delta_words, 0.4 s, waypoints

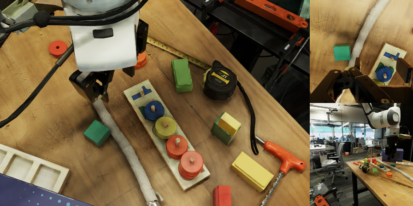R -55 469 283, -2 100 2, 61 0 79, 56. Camera 560, 2 88 47, 100 -2 0

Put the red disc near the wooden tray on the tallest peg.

R left 119 down 6 away 121 tipnear 1 ccw 25 tipright 1 close 1
